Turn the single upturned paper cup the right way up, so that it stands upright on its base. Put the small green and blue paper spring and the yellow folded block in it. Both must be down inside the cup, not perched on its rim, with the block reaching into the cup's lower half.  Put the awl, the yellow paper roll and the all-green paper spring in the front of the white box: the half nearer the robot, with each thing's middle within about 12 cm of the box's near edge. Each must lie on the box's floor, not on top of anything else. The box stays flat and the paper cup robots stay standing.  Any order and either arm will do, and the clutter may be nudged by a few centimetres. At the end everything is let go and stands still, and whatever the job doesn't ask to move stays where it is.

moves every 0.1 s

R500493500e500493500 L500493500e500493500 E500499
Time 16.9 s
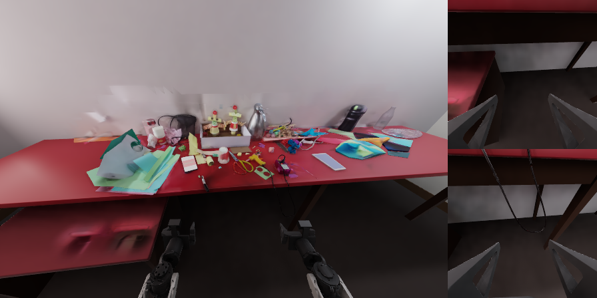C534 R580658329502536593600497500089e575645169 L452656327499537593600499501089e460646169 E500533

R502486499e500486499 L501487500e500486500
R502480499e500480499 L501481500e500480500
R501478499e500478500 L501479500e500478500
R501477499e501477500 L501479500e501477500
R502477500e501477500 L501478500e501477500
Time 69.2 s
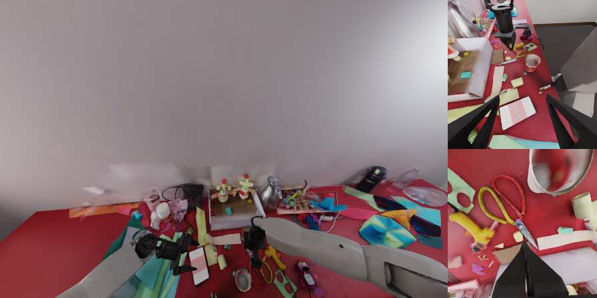C533 R539703319499600496400499507000e631620268 L474674301582557501502500400082e379615208 E500533

R513514525503481499500
R510518519502486499500
R505515511502491500500
R500512504501495500500
R500510501500497500500
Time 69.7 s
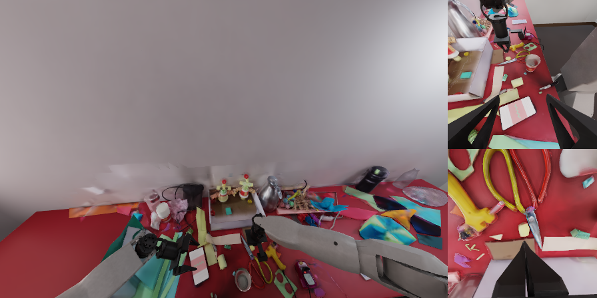C533 R544710326501600500401501488000e630618271 L474674301582557501502500400082e379615208 E500533

R500509501500497500500
R500505500
hold
hold
hold
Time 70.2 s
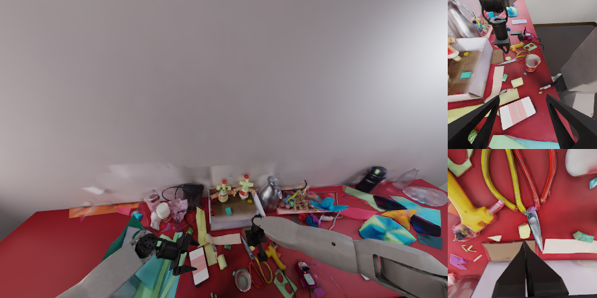C533 R544712327501600500401501486000e629619271 L474674301582557501502500400082e379615208 E500533

hold
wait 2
R500502500
R499505499
R499507498
R499507497
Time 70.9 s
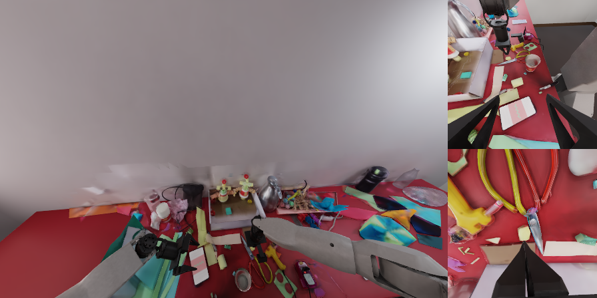C533 R544715326501600500401501486000e628620271 L474674301582557501502500400082e379615208 E500533

R499506498
R500506499
R500506500
R500506500e499496504
R500506500e499496505
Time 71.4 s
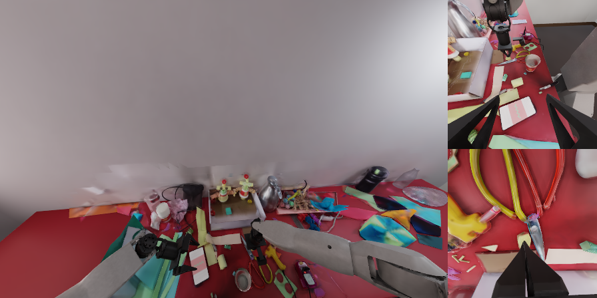C533 R544719324501600499401501485000e627620271 L474674301582557501502500400082e379615208 E500533

R500504502
R499501506
R499502505
R499502503
R499502502
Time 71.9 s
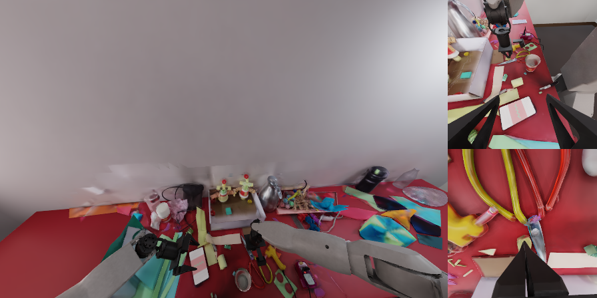C533 R544721325501600499401501486000e626621272 L474674301582557501502500400082e379615208 E500533

R500500500
R500500500
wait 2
R504500500
R507500500
R508500500
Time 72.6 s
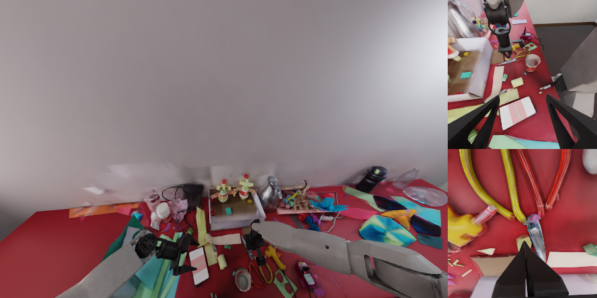C533 R543721325500600500401500485000e626621272 L474674301582557501502500400082e379615208 E500533

R510500500
R512500500
R514501500
R512501501
R513501500e505493502
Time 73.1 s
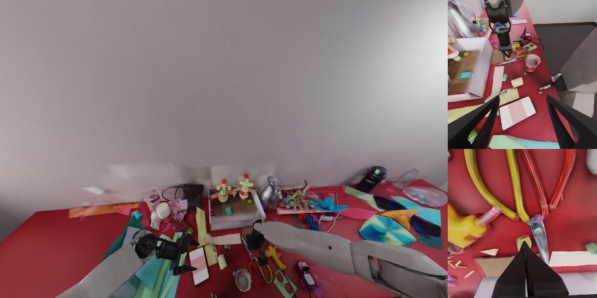C533 R545721325498600500401498485000e628620271 L474674301582557501502500400082e379615208 E500533

R515501501e505492502
R514500501
R512501500
R509501500
R507501500
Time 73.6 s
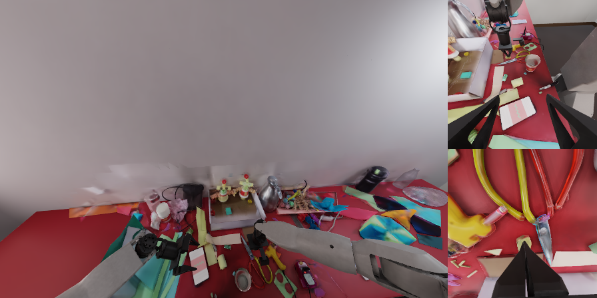C533 R547721326498600500401498485000e629618272 L474674301582557501502500400082e379615208 E500533

R507501500
R500500500500500500500
R500500500
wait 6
R499497500
R497494500
R497493500500500500520
R496491500500500500520
R496492501500500500534
R494493502500500501523
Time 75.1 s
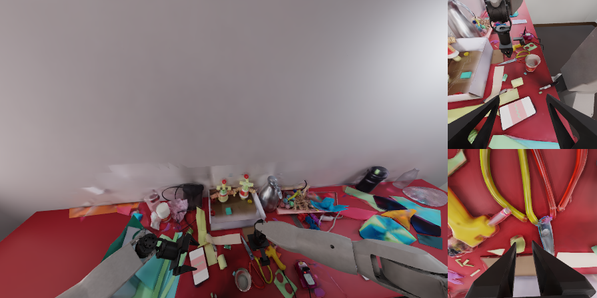C533 R548721325500600500401500485028e629618272 L474674301582557501502500400082e379615208 E500533

R494493502500500502512
R493494501
R493494501
R494494501
R494495501
